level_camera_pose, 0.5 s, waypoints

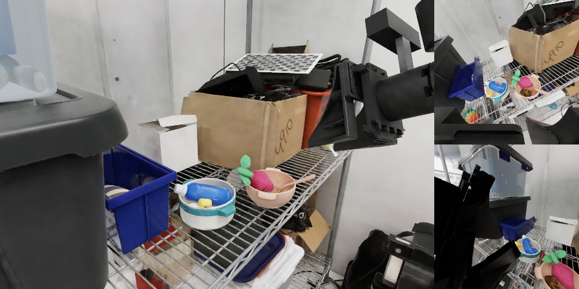R 173 145 377, -54 45 71, 84 28 46, 62. Camera 358, 0 36 93, 100 0 0
R543536344446545571584528546062

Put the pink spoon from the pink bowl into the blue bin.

R552555357452546575583552521056
